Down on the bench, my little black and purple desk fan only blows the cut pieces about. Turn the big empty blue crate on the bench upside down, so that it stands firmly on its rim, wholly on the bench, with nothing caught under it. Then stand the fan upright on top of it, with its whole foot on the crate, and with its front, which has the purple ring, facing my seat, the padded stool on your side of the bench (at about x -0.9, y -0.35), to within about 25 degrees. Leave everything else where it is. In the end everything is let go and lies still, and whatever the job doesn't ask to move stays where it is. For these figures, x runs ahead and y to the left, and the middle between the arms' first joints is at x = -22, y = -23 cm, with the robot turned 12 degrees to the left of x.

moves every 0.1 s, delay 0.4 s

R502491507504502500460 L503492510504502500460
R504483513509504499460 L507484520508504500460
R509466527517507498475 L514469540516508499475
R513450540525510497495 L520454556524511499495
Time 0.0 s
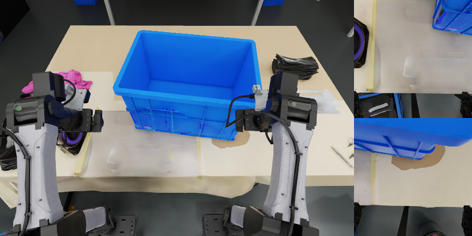C555 R562639340501590544600501497094 L427637341501589546600498500094

R519448557529510497500 L525453569527511498500
R523456568529510497500 L529459576528510497500
R526470577526507497500 L531470581526508496500
R528476582524505497500 L531476584525505495500
R529477584525504496500 L530477587525502495500
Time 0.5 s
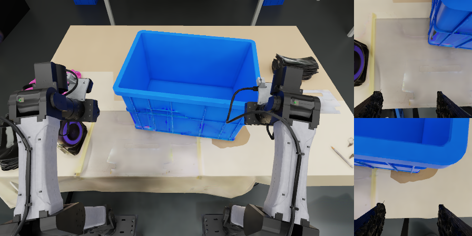C555 R564632347504583555600501492050 L430631351504583556600500494051

R529475584526503496500 L529475587525500494500
R527472575525502496500 L525473579524499495500
R525469567524502496500 L520471570523498495500
R519467553522501496500 L515471555521497496500
R515468542519501497500 L512471544518497497500
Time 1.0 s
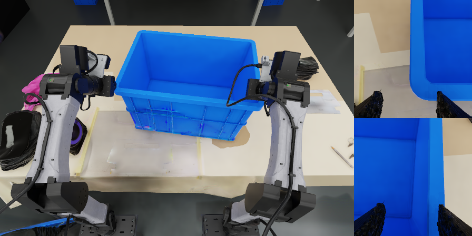C555 R571630374508570571599501487050 L441629380512569572599500484051

R510470527515500498500 L508473529514498497500
R507473518512500499500 L504475518511498498500
R504477511510500500500 L502479511509499498500
R503479509509500500500 L502481508508499498500
R502481508508500500500 L502482507507499498500
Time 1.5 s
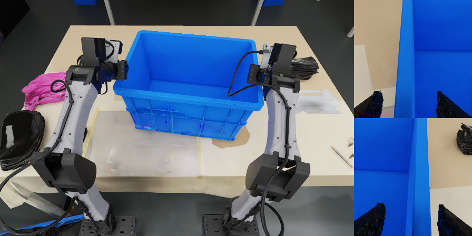C555 R578629394512558581599499486050 L447628401513556582599500484051

R502482507507500501500 L502483507506499498500
R502484506506500501500 L502485505505499499500
R501489505505500500500 L502489504504500499500
R500497503 L501498503
R499502502 L501503502
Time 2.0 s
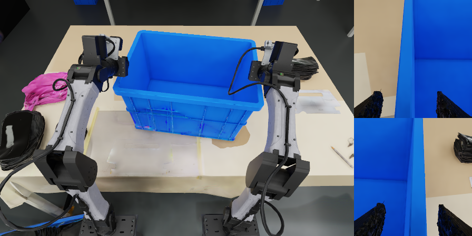C555 R579627397513553584599499485050 L448625404513552584599500485051

R499504500 L501504501
R499506499 L500504500
R499506499 L500503500
R499506499 L500502499
R499506499 L500502499
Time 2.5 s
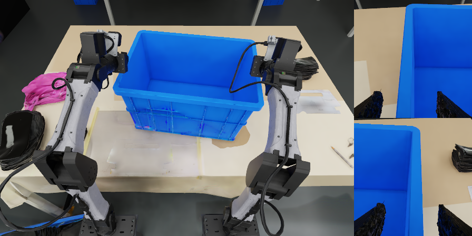C555 R580622398513548587599500485050 L448621405513548587599500485051

R499505499 L500502499
R499503499 L500502499
R499500500 L500502499
R499500500 L500502499
R500499499 L500502499
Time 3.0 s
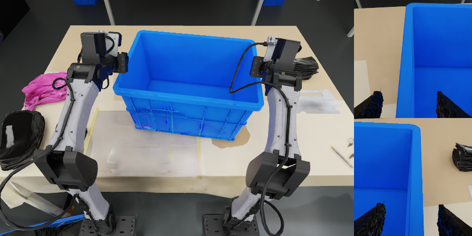C555 R580623398513549586599500485050 L448621405513548587599499485051

L499502499
L499502499
L500502499
R500504498497500501500 L500507498496500501500
R500509497494500501500 L499512497493500501500
R499518495488500502500 L499520494488500502500
R499526493482500503500 L499526491483500503500
R500532492479500504500 L499530488480500504500
R500537488476500504500 L499534486478500504500
R499543485475500503500 L499541485477501505500
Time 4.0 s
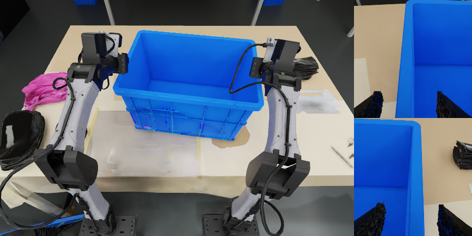C555 R580624398513550585599501485050 L448623405513550585599499485051

R499547485475500503500 L499545485477501505500
R499543485478500502500 L499542485480501505500
R500536486481500501500 L499534487483501505500
R501523488487500499460 L499520489489501504460
R502512489491500498460 L499510492494501503460
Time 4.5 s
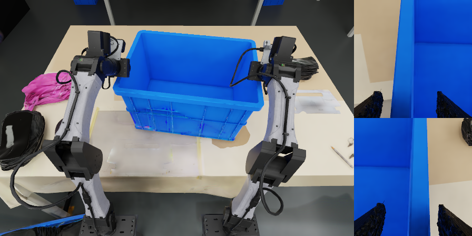C555 R580635398509568573599503485050 L448634404512568573599498486051

R502505491494500497469 L499504492496501503468
R500507492494501499487 L496504493497501503488
R503509492494503499493 L497504493497502503495
R504509492494504498495 L498505493496503503500
R504509492494504498495 L498505493496503503500
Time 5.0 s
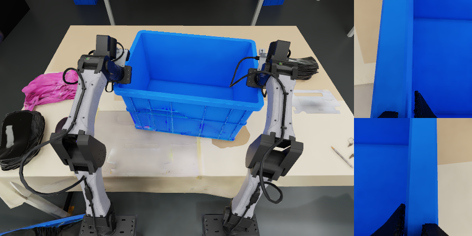C555 R579644396506577563599503487010 L449644402510578562599497487010

R504509492494504498495 L498505493497503503496
R504509492494504498495 L498505493497503503496
R504509492494504498495 L499505493497503503496
R504509492494504498495 L499505493497503502496
R504508493495504498495 L499504494497503502496
R504508494495503498495 L499504494497502502496
R504508494495503498495 L500504494497502502496
R504508494495503498495 L500504494497502502496
R504508495495502498495 L499503495497502502496
R504508495496501498496 L499503495498502502496
